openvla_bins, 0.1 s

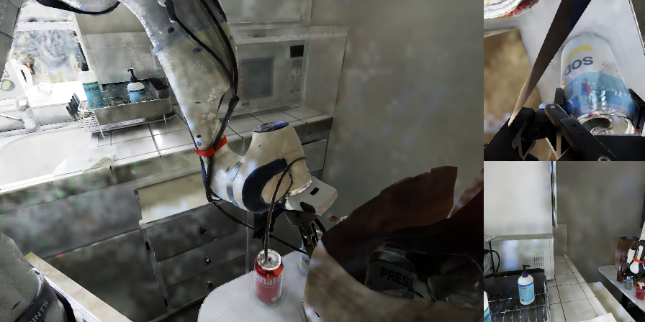R 182 218 594, 37 82 43, 7 -49 87, 62. Camera 576, -3 -87 -50

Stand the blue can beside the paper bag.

128 128 128 128 128 128 255
